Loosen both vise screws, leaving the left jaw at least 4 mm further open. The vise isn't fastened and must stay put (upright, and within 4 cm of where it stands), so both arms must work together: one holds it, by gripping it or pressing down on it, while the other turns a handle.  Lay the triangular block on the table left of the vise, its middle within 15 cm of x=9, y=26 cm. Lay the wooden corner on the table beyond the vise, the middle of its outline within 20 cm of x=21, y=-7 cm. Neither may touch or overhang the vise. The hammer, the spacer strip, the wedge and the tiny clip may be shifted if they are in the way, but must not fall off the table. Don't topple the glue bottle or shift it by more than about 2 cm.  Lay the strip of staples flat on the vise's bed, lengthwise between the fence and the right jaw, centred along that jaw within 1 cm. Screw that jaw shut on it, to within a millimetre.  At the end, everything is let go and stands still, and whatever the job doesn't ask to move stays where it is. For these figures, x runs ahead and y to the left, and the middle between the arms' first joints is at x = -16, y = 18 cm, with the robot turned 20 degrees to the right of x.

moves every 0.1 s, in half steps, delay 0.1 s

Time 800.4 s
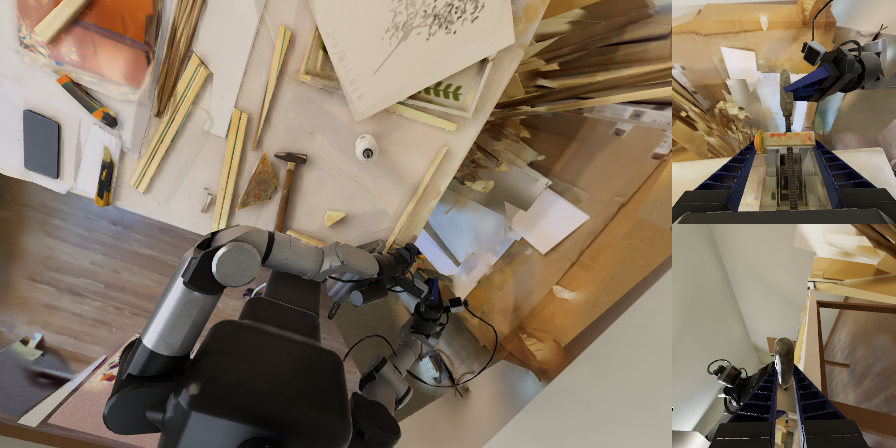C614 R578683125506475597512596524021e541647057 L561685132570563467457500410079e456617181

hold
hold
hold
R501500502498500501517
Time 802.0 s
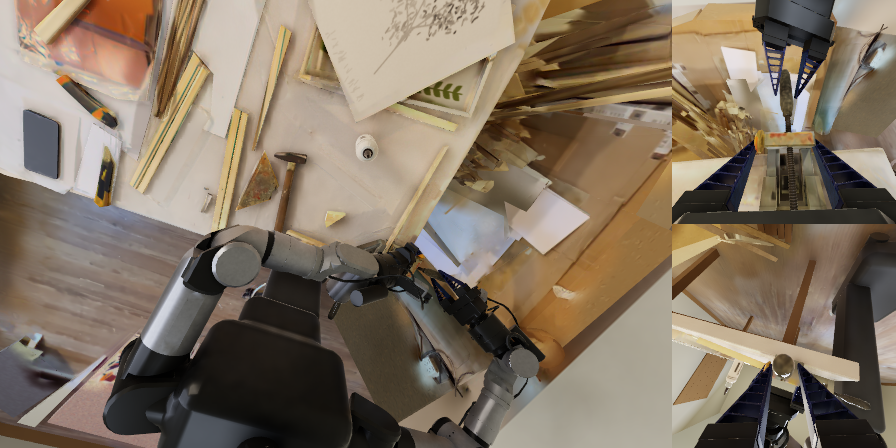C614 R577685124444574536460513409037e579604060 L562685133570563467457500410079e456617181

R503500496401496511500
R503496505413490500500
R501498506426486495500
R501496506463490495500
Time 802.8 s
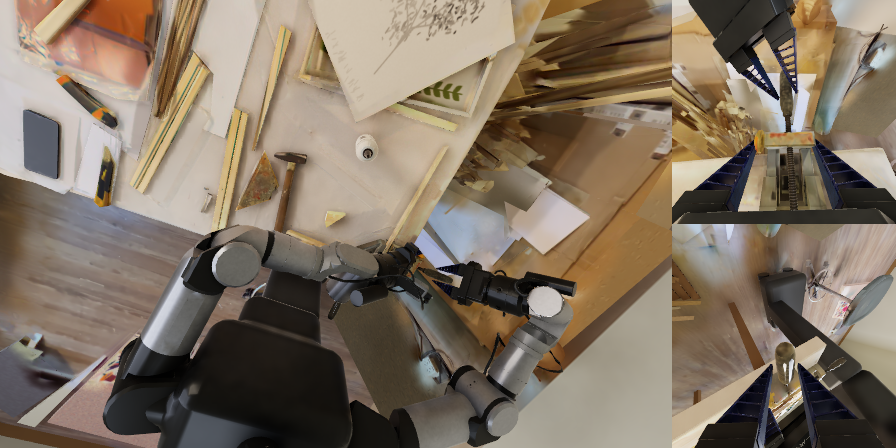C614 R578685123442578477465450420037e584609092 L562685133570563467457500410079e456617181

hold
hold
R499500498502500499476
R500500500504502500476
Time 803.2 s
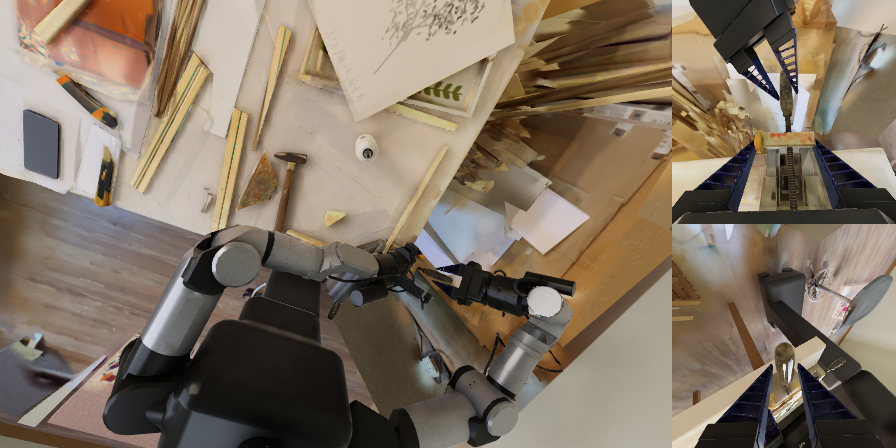C614 R577685123442578476466450420027e585608089 L562685133570563467457500410079e456617181

R501500502531506503487
R500498504557512505492
R500498504575510500492e498450376
R501498502581506494492e486454382
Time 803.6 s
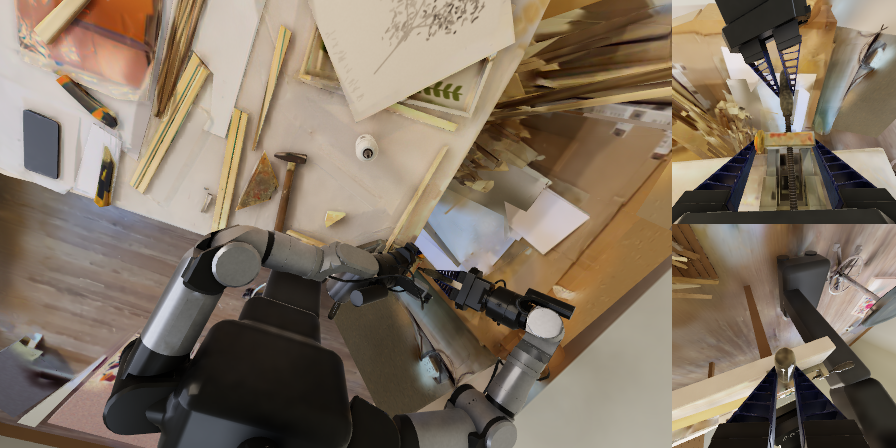C614 R577685124440579510462482409022e584604075 L562685133570563467457500410079e456617181

R502498499576502488490
R501498497569500485490
R501498497564500479490
R502498499560502476490
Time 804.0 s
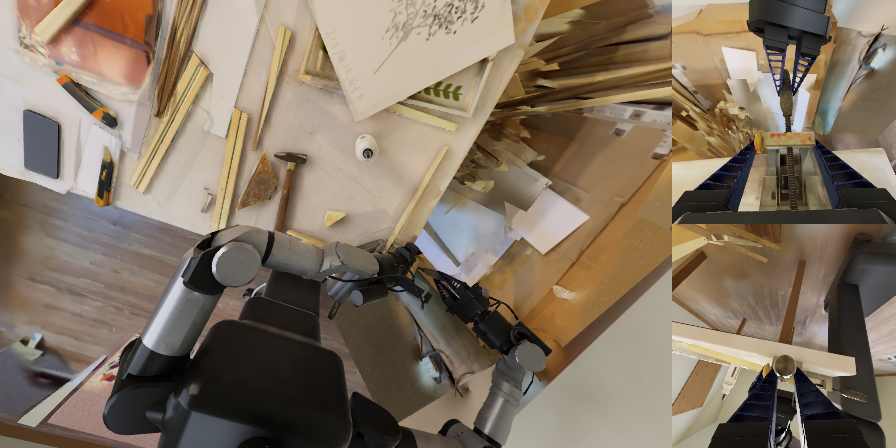C614 R578685125448569551464537414022e578602055 L562685133570563467457500410079e456617181

R502498499561502473490
R503496501561502473490
R503496501563506470490
R503496501568510465490
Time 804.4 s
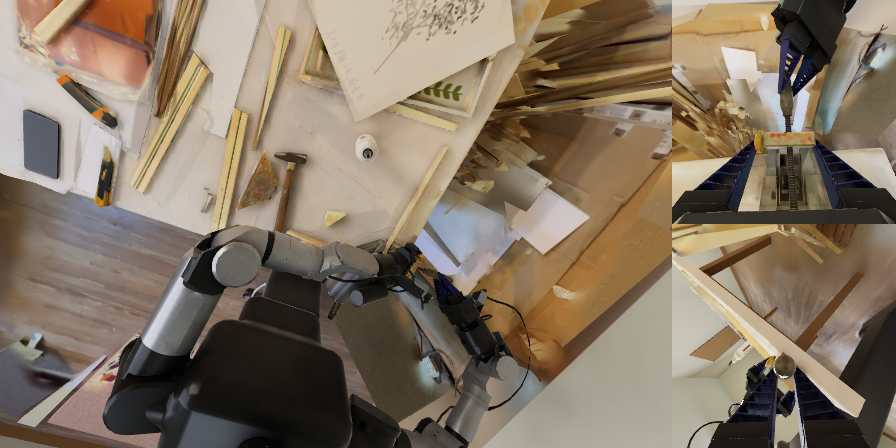C614 R578684125462547579477578442022e565614044 L562685133570563467457500410079e456617181

R503494501570518461490
R503494501574526460490
R504494500576536463490e401618543
R504494500574544468490e424614583
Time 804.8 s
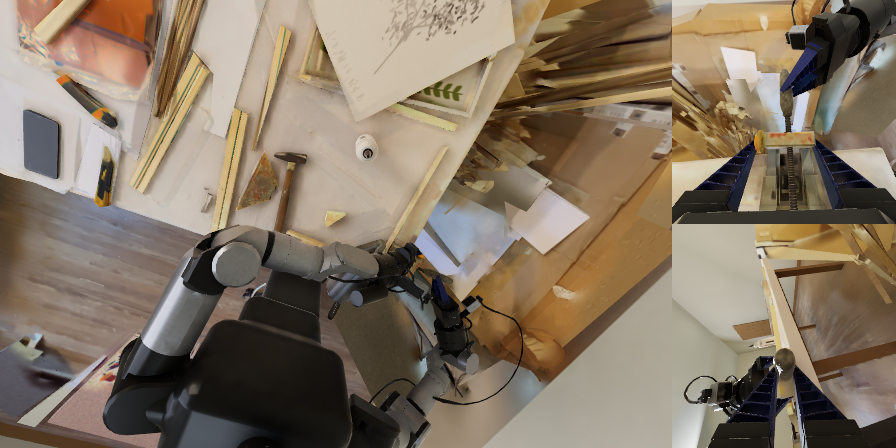C614 R578683125486505599500600495022e548634045 L561685132570563467457500410079e456617181

R504496500557540480490
R504498500540530489490
R504500500520514496490
R504500500504504500490
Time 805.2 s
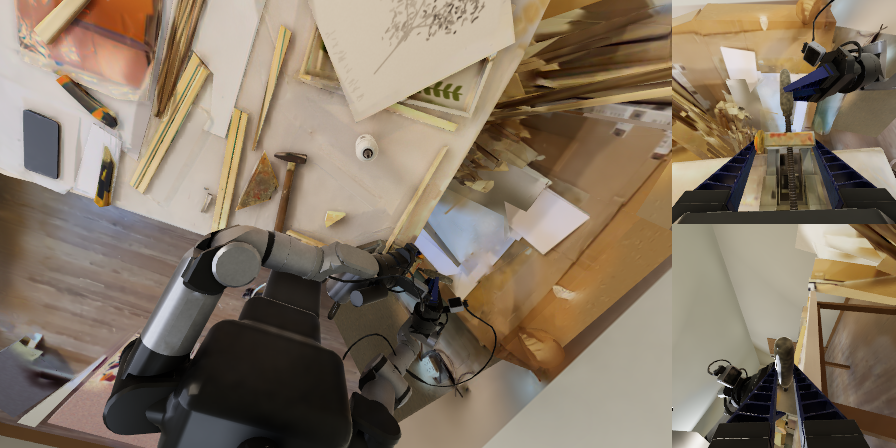C614 R578683125506474596512596525022e541647057 L561685132570563467457500410079e456617181

hold
hold
hold
hold
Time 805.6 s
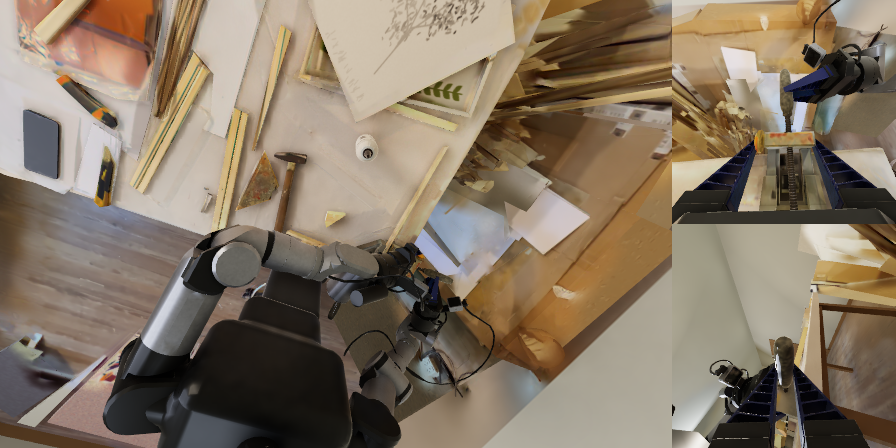C614 R578683125506474596512596525022e541648059 L561685133570563467457500410079e456617181

R502500499498500501516
R502500499496498500516
R500502500473480508512
R498504501448464517500
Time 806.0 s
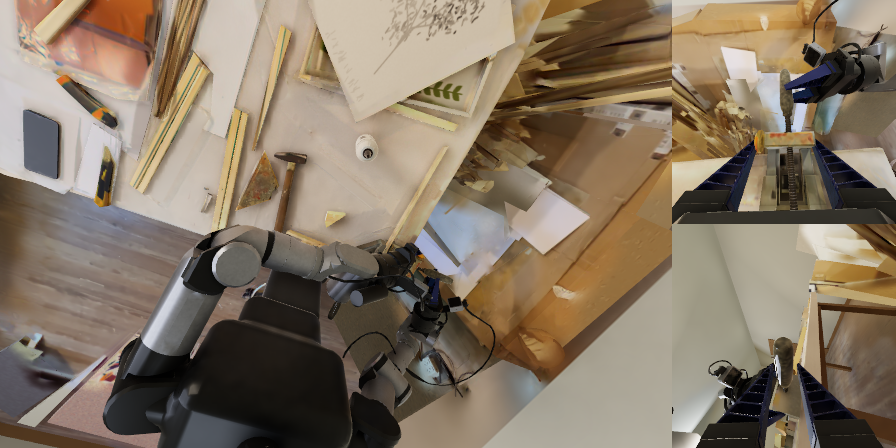C614 R579684125502484599507598516036e543643054 L561685133570563467457500410079e456617181

R495498498430456527500
R488500500421456539500
R487500498415466544500e588390465
R487502498412476548500e597396502
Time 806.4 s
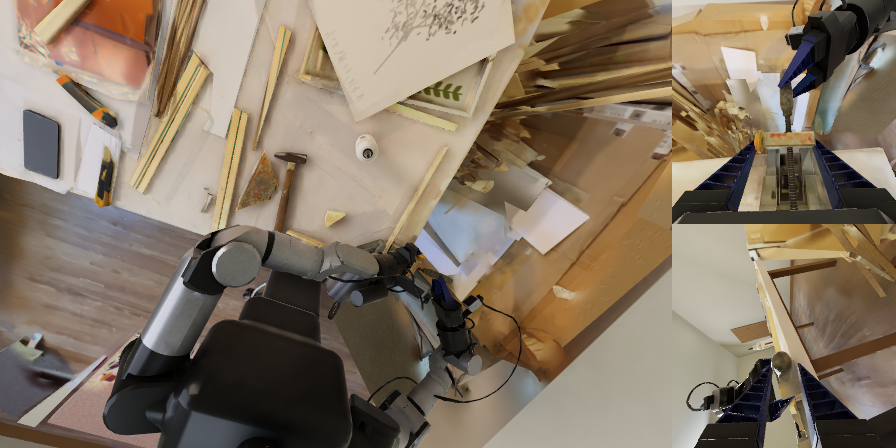C614 R579684125471534590482590460037e556625043 L561685133570563467457500410079e456617181

R490500499410486547500
R493500499406492545500
R491502496405496539500
R493504495402498533500
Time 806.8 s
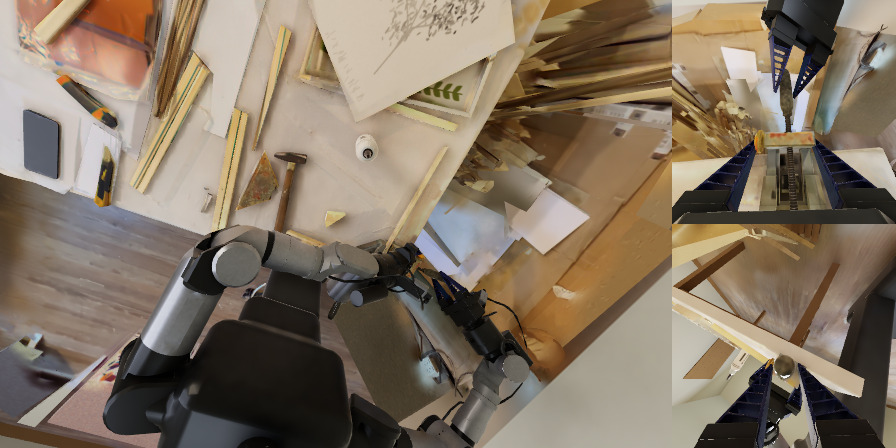C614 R578685124448570549462533414037e575607054 L561685133570563467457500410079e456617181

R498502496400500521500
R501500502400496509500
R501496506415490499500
R499496510428486494500
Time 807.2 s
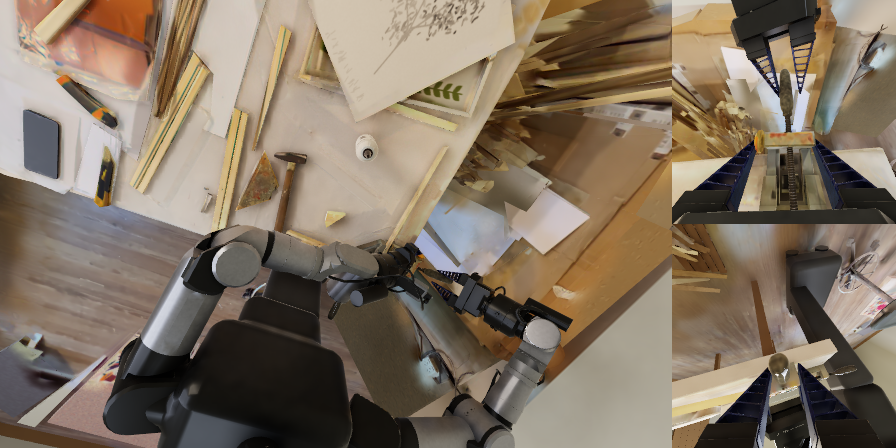C614 R577685122440580492463464415037e585605078 L561685133570563467457500410079e456617181

R499496507461490496500
R499500510493498499500
R503504496
R499502498
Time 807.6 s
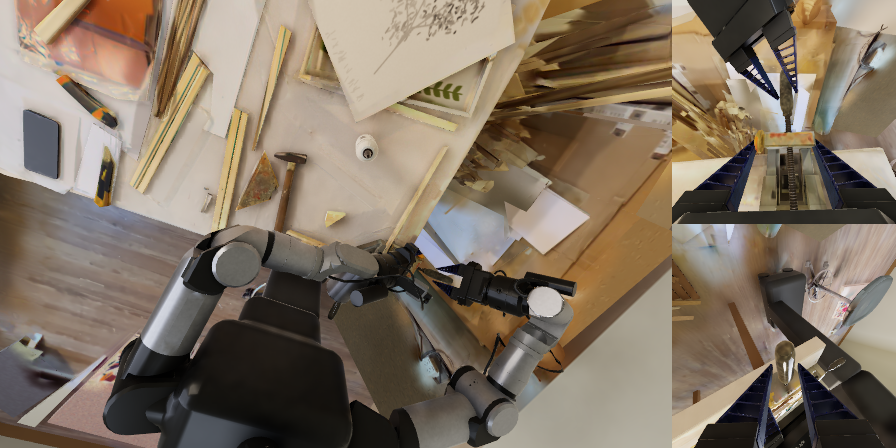C614 R577685123442578476466450420037e585609092 L561685133570563467457500410079e456617181

hold
hold
hold
hold
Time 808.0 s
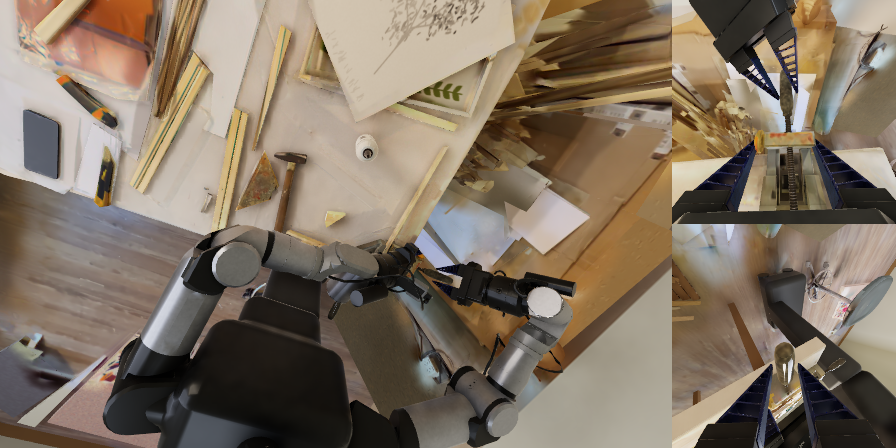C614 R577685123442578476466450420037e585609091 L561685133570563467457500410079e456617181

hold
R500502500503500501476
R500502500504502500476
R499500503533508502487
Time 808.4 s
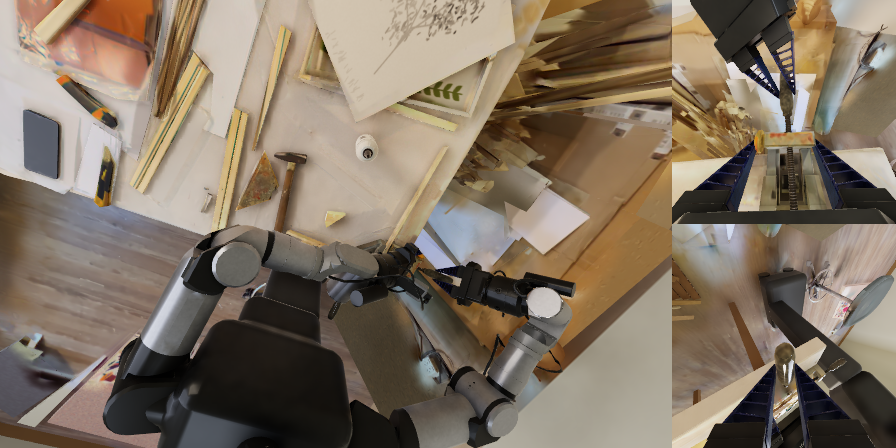C614 R577685123442578478465452420021e585607086 L561685133570563467457500410079e456617181

R500500504560512506492
R501500502578508501492e495452375
R501500502586504494492e482456380
R502500499579502486490
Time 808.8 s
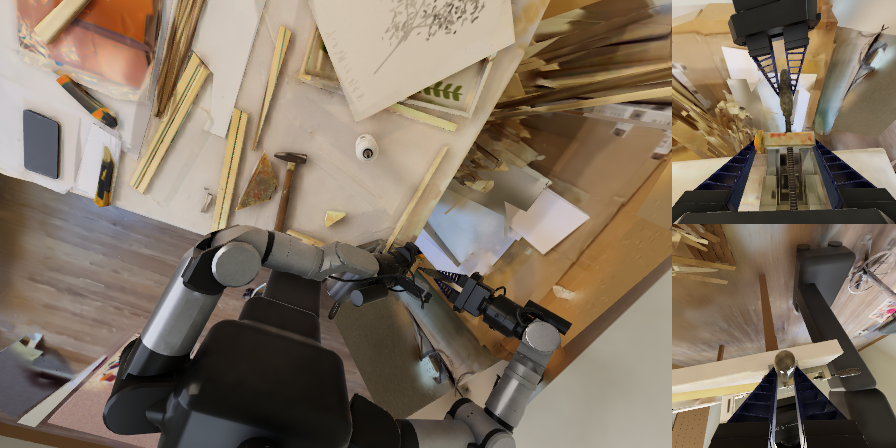C614 R578685124441577525462501408022e583602068 L562685133570563467458500409079e456617181

R503500496572502481490
R501498497565500478490
R501498497563500474490
R502498499564502472490
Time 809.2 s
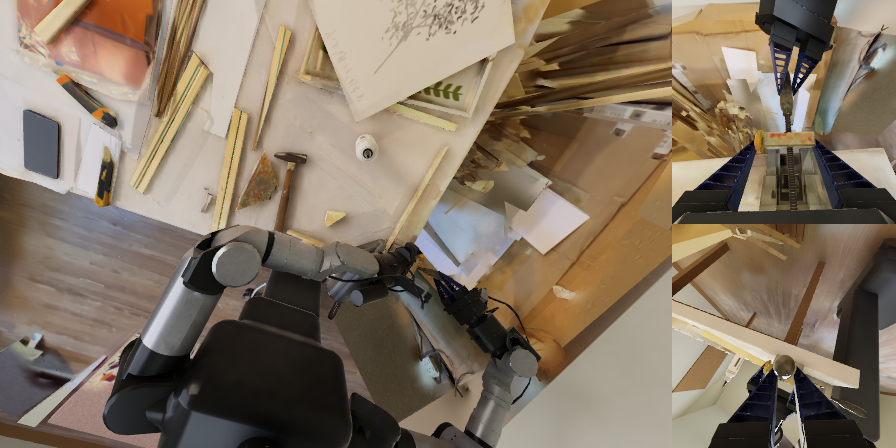C614 R578685125453563562468553421021e574605050 L562685133570563467457500410079e456617181

R502498499565504469490
R503496501571510463490e405600452
R503496501576514460490e396614477
R503494501578526459490
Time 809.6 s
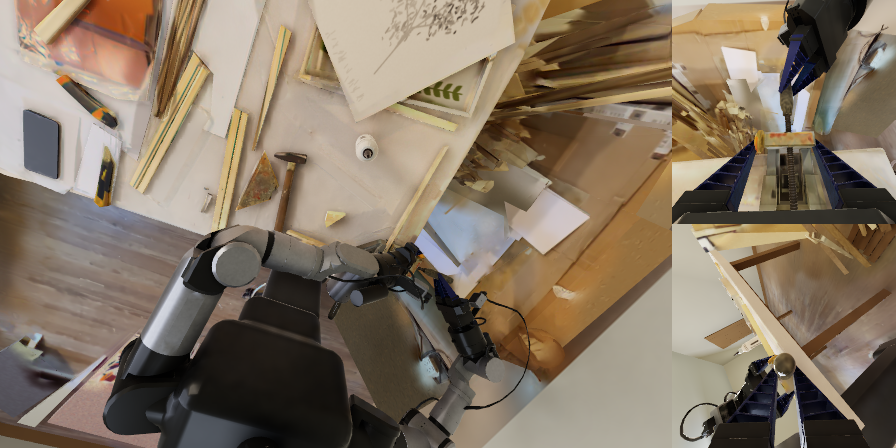C614 R578684125470533590486591462022e558623042 L561685133570563467457500410079e456617181

R504494500580536458490
R504496500569538469490
R504498500557536480490
R503500501529522491490
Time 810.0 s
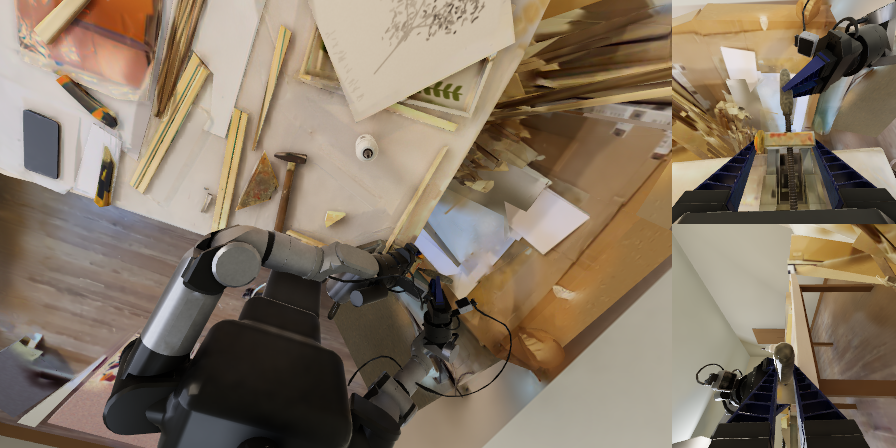C614 R578683125497487599508599513022e543641049 L561685132570563467457500410079e456617181

R503502501506506499490
hold
hold
hold
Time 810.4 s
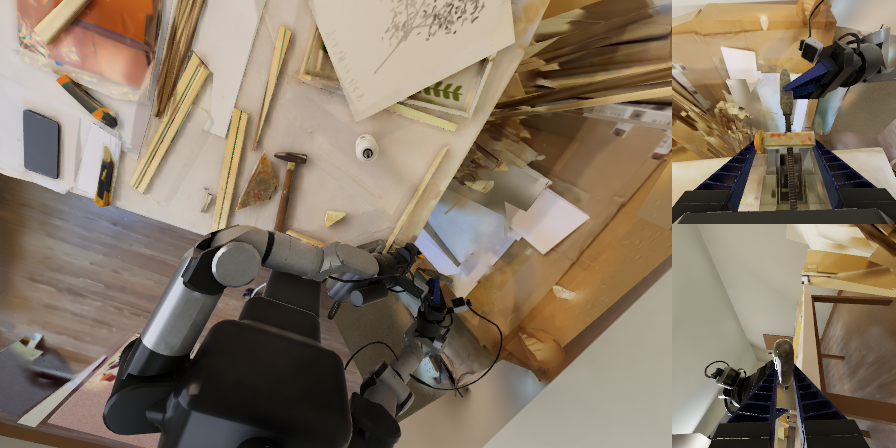C614 R578683125500483599508598516022e542645053 L561685133570563467457500410079e456617181

hold
R502500499498500501516 L501498502500500500517
R501500497497500499516 L499498503500500500517
R501500481489494504512 L479480512500500500514
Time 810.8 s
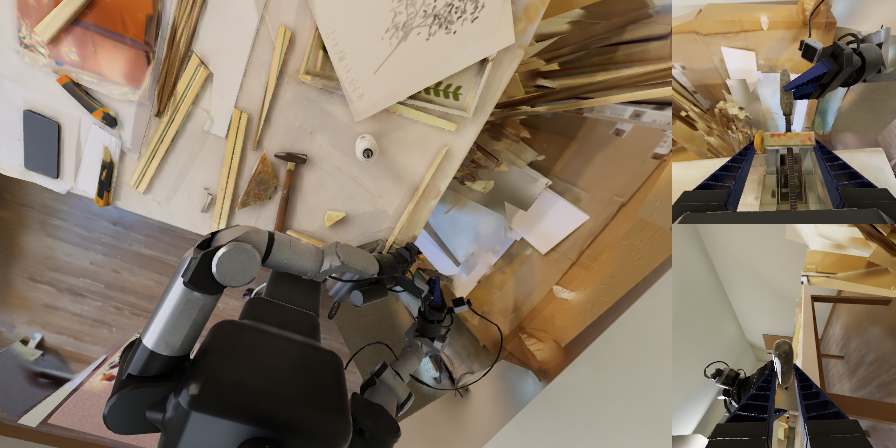C614 R579683125500484599508598516035e543643051 L562685133570563467457500410092e454616182

R505500468480488509500 L460464518
R501494452468476513500 L429448525498500492500
R493490442460466515500 L406438529494500485500
R479476457464458513500 L387452535490494478500
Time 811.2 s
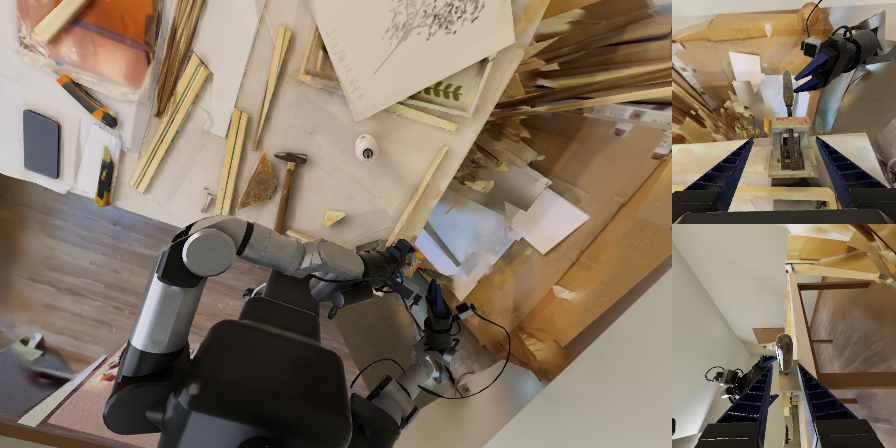C614 R579682116484505599498600494037e548635045 L549675140574559467459501409094e439616188

R461466478469450515500 L383458532488492470500
R457462496469448510500 L375474530490490474500
R462464505467450507500 L379476532496488477500e320532464
R465468515464452501500 L378484531502488483500e334508452
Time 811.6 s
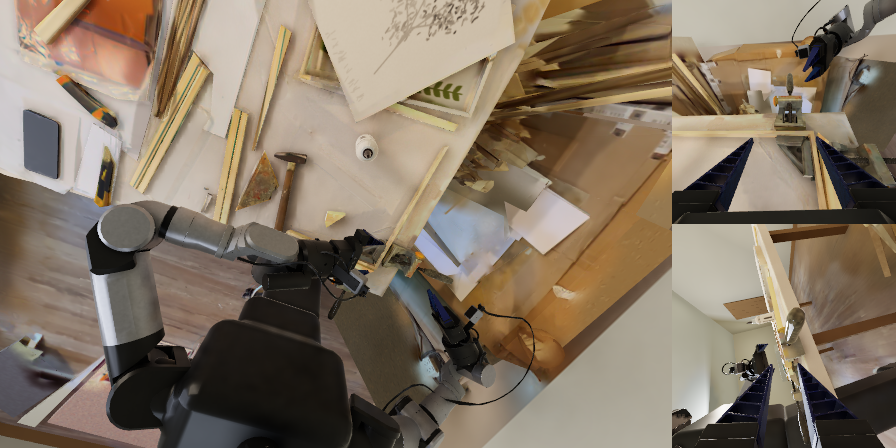C614 R572675113450525583497595469037e561621043 L524668148586541471466506406094e404620189

R464470522463452495500 L375488530504488486500
R465472533465454487500 L375494525505494493500
R466476537465454483500 L376500523505496497500
R467478543468456474500 L374506524506500503500
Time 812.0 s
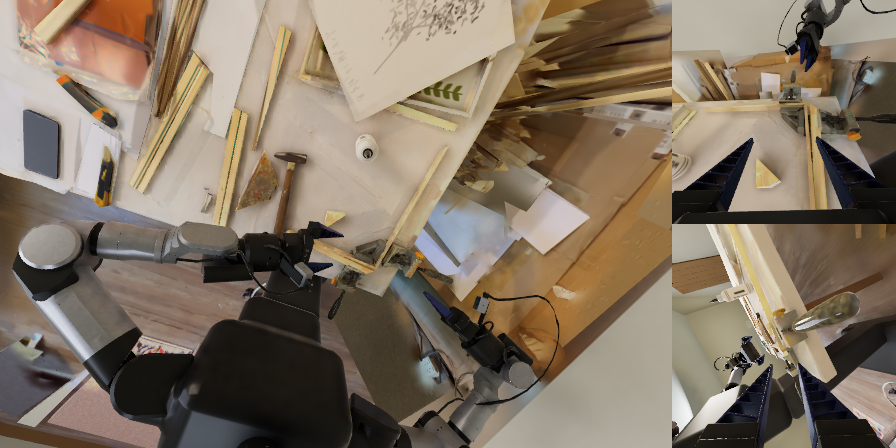C614 R566670119430549552518582446037e573607050 L499667156591536478472512405094e377611181

R470480549471460468500 L374510524506502506500
R467480552476462461500 L375510530508504510500
R469482556482464455500 L376510532505504513500
R467484559489470451500 L375506539505506518500
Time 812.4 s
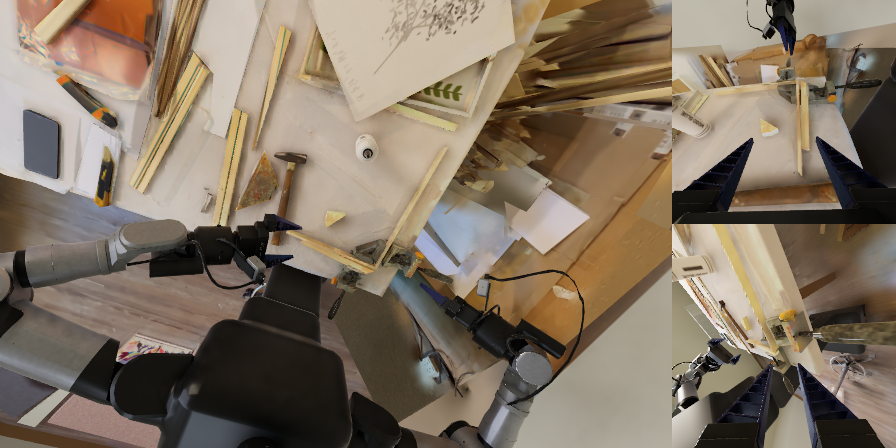C614 R561667130439576522554560441037e582595062 L473668161588542477469514406094e365590174

R465484565497472449500 L375504539504508520500
R460490565503476451500 L376498541505508525500
R459494566506480453500 L375496539505508529500
R455504564509484458500 L375494534504510537500
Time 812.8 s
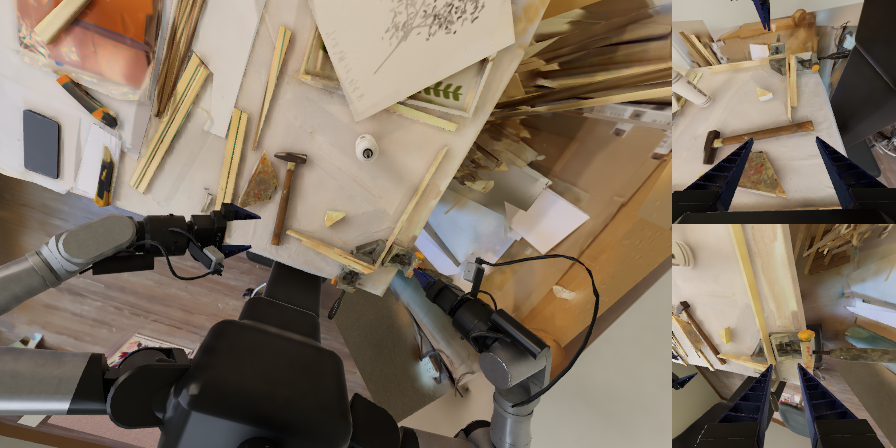C614 R556666143470594514580533449037e586592075 L446668168577558472460510409094e360572165

R452510563509488463500 L373494531504510541500
R452522554504490466500 L376496536513506548500
R453528551501490465500 L377500538518504554500
R460528540500490470500 L407496535520504544500
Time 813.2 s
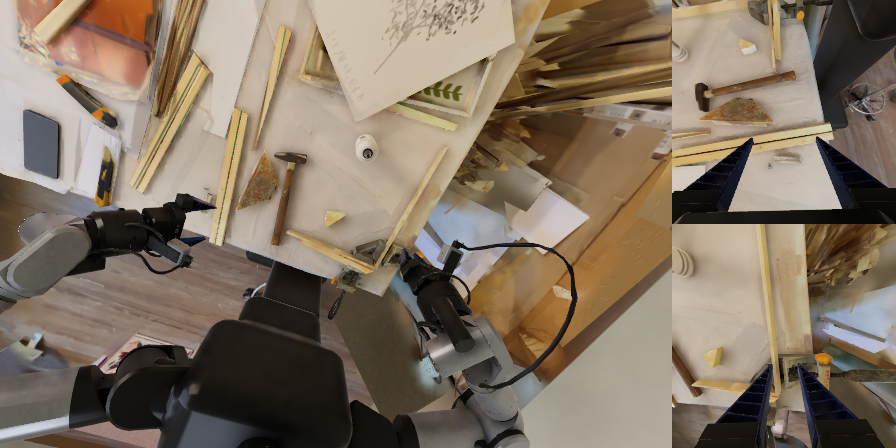C614 R549671155497599516588510455037e586602091 L419668175550583474454500411094e359562155

R466524530498492476500 L434496534519504535500e514462483
R482514512499496487500 L470498516510502518500e511474496
R489504501e499492514 L494498501
R496500497e504488503 L503500496
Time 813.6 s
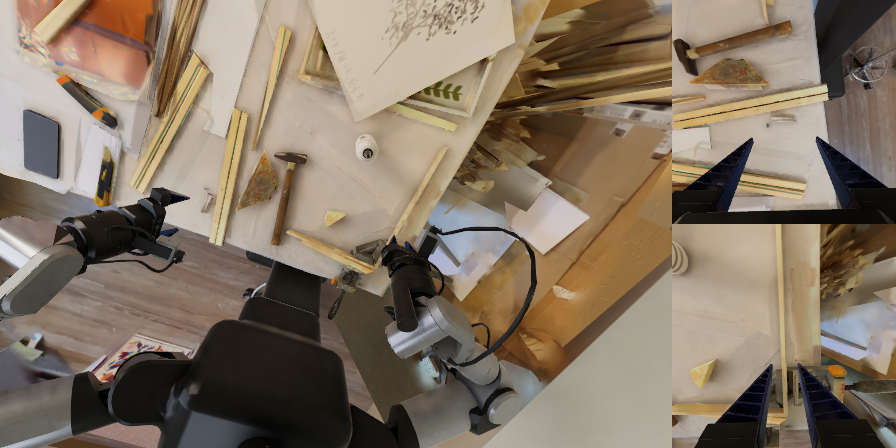C614 R545674159507598516591500458037e583608104 L410668180536591481453500412094e360557152

R496500497
R495500498
R495500498
R495500498
hold
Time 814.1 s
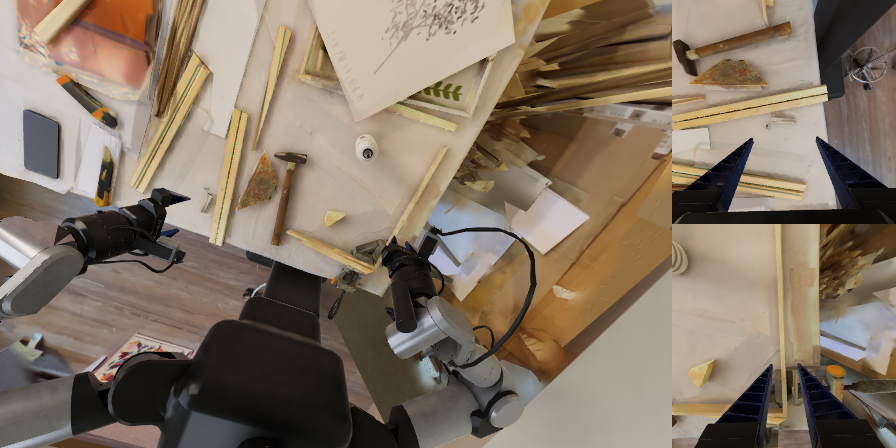C614 R545674159507598516591500458037e583607104 L410668179536591481452500412094e360557152

hold
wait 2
R498514501
R496526502
R497544499
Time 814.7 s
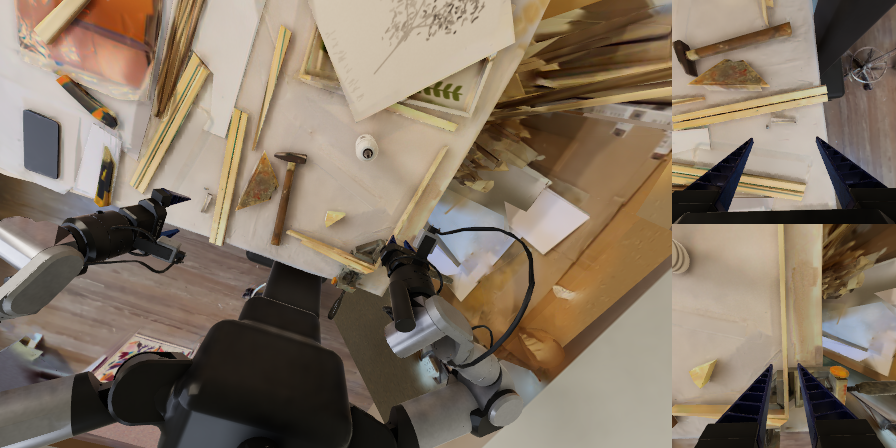C614 R544676159507598516591501458037e583608104 L410668179536591481452500412094e360557152

R497554499e496512500
R500550496e498508501
R505536497
R504518500
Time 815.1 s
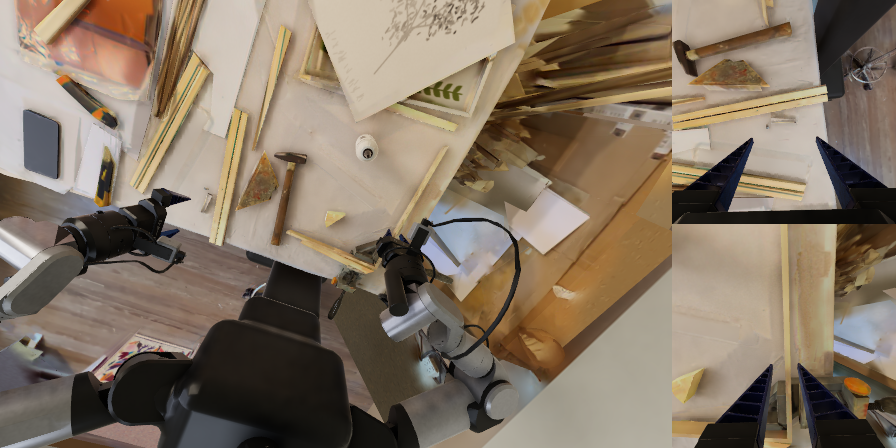C614 R544685160507598516591501458037e582610104 L410668179536591481452500412094e360557152

R501508497
hold
hold
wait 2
R503500501500500500463
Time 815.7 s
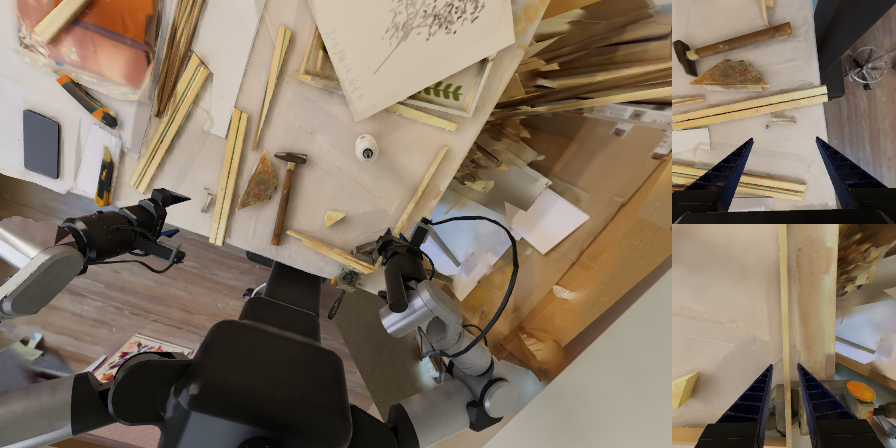C614 R544686159507598516591500458037e582611103 L410668179536591481452500412094e360557152

R503500501500500500463
R502500499500500500478
R500500500500500500494
R500500500500500500494
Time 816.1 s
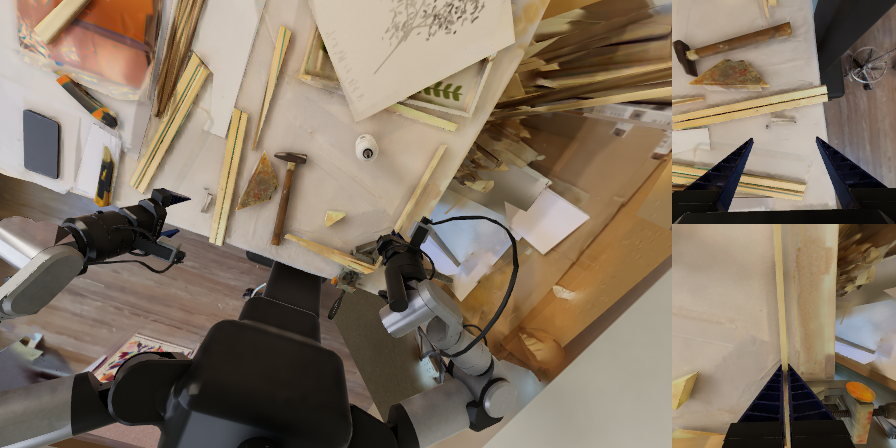C614 R544686159507598516591500458007e582611103 L410668179536591481452500412094e360557152

R500500500500500500494
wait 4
R500490500
R500482500502500499494
R505454509507500496494
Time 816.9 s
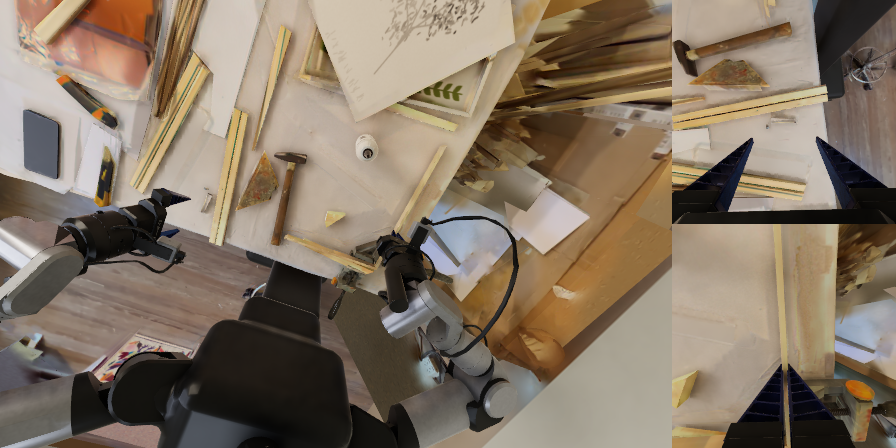C614 R544685159507598516591500458007e582609103 L410668179536591481452500412094e360557152

R509430513511498494494
R539448547509498495494
R566478574
R581496585
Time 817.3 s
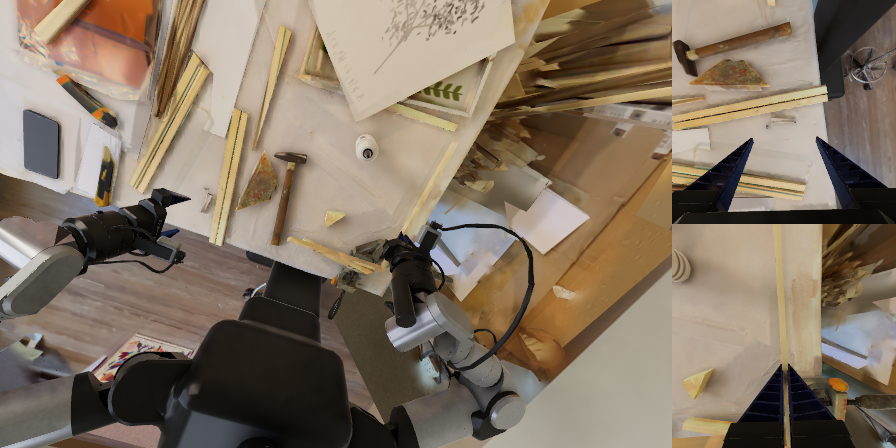C614 R551676167510597520592499460007e583605105 L410668179536591481452500412094e360557152

R580500588503506501494
R575516582
R569530576
R541556541
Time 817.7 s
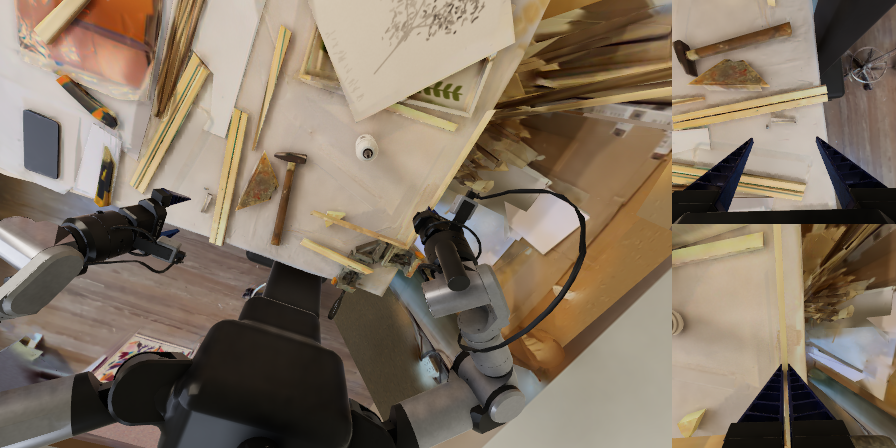C614 R566679184509597521591501459007e581607110 L410668179536591481452500412094e360557152

R516570512
R499558494
R500532496
R501512502
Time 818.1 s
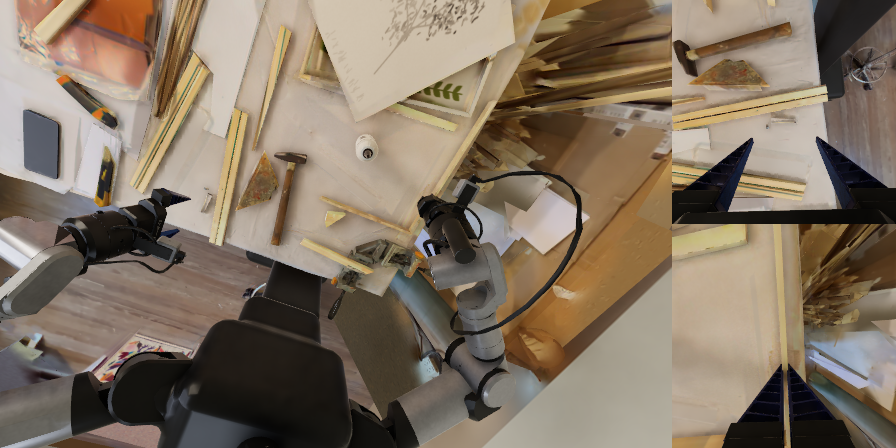C614 R568689185510597521591500457007e579611112 L410668179536591481452500412094e360557152

R500506500
hold
hold
R500502500500500500530 L505520497500500500478
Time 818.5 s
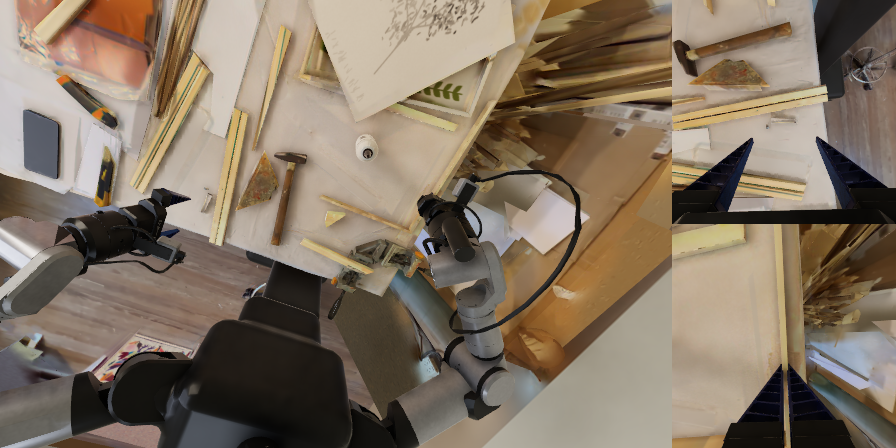C614 R568690185510597521590500457007e579611112 L410668179536591481452500412094e360558153

R500500500500500500530 L511540496500502500478
R500500500500500500522 L520566487498504501487
L523582487
L516578487
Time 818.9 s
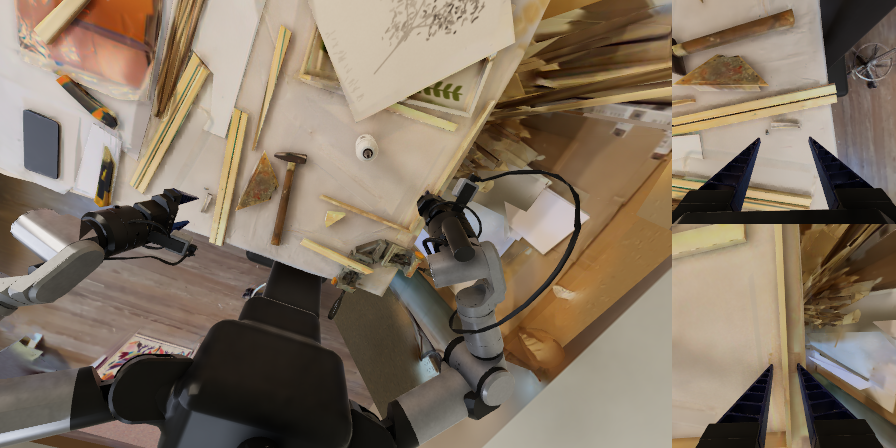C614 R568690185510597521591500457035e579611112 L414680178535592481451501413073e360564159

L503566494
L497544499
L497526499
L496514500
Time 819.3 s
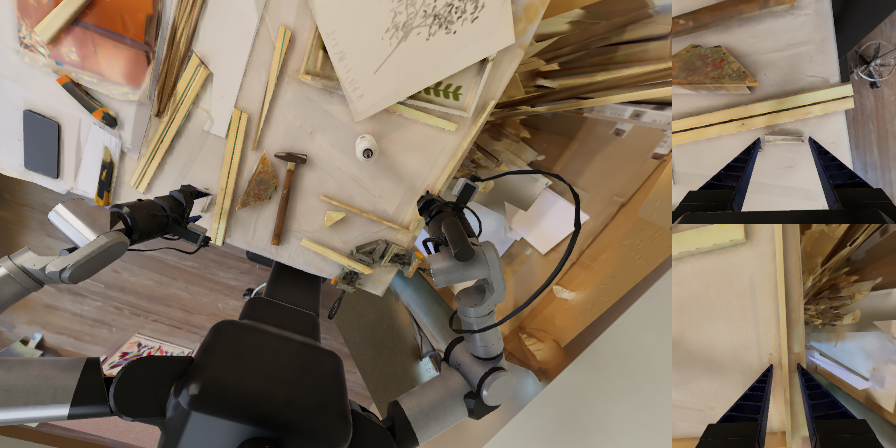C614 R568690185510597521591500457035e579611113 L415689178535591480451500413073e360571165

L497506499
hold
hold
hold
L500502500500500500476
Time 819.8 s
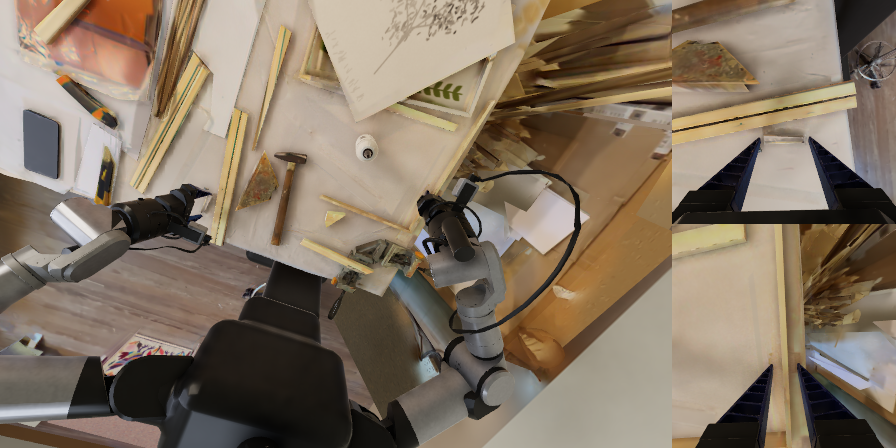C614 R568690185510597521591500457035e579611113 L415690178535591480451500413073e360572165

L500502500500500500476
L500502500500500500486
L500500500500500500490
L500500500500500500490
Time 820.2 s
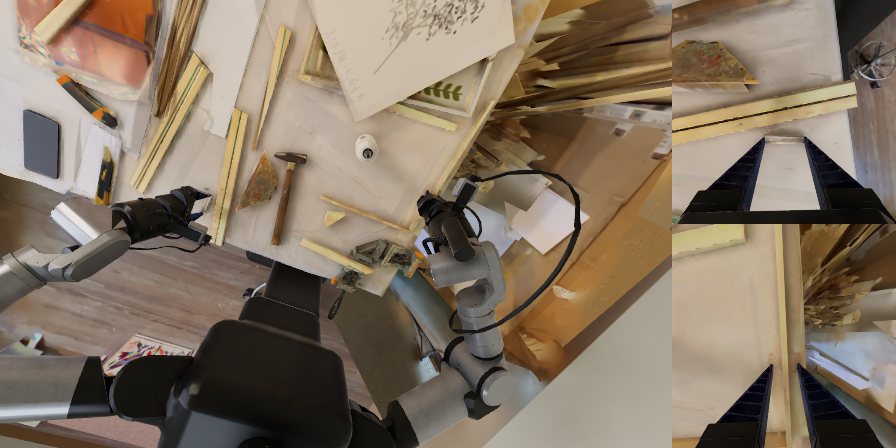C614 R568690185510597521591500457035e579611112 L415690178535591480451500413059e360571165

L500500500500500500490
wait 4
R500476500500500500512 L500490500
R500454500500500500512 L500480500
R499436503510516515507 L518438495
R500436500518534533500 L536404491
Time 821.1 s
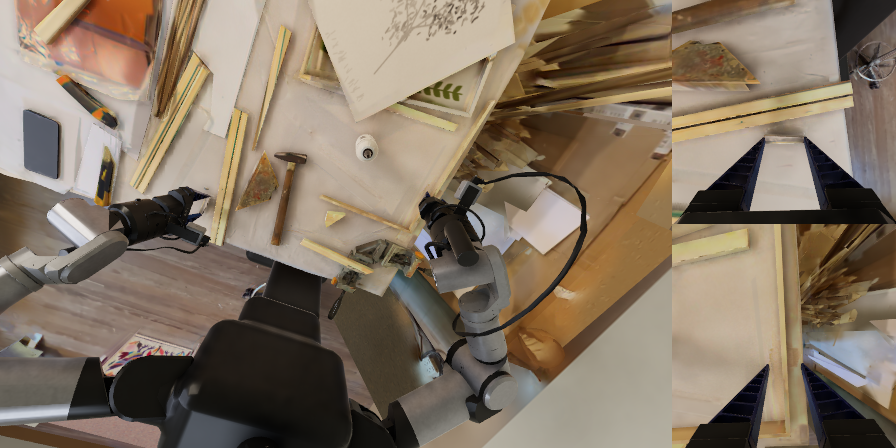C614 R567683185506597523588506454047e581608108 L415685177535592480452499412059e360570164

R507440487523546547500 L579434482504500495490
R506442478525550555500 L613476470507500496490
R509444454521546559500 L630492458504502495490
R506446435520542565500 L630490463504502495490
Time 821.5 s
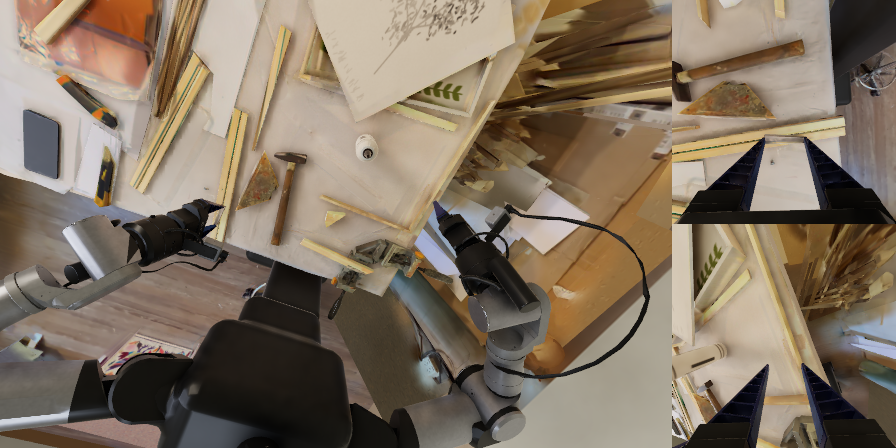C614 R567670180478589541558546432047e585604090 L434677173536592484455502411059e363572167

R508464416516532558500e492486370 L629490465503502494490
R509480404512524551500e478500382 L629492468504502495490
R510492398512518543500 L626492467504502495490e584622582
R518498399513514536500 L626490463504502495490e603624571
